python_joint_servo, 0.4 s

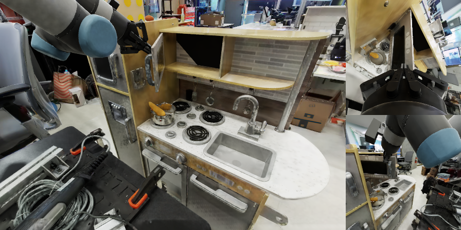R joints -174 -67 112 -185 -106 -52, 679 135 456, 76 -20 -62, 43 -56 71, 1. Camera 260 -327 581, 64 54 -55, 63 -77 -3
arm.servo_j([-3.041, -1.168, 1.955, -3.228, -1.848, -0.904])
arm.gripper.move(0.001)

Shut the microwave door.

arm.servo_j([-3.098, -1.157, 1.940, -3.243, -1.783, -0.971])
arm.gripper.move(0.000)
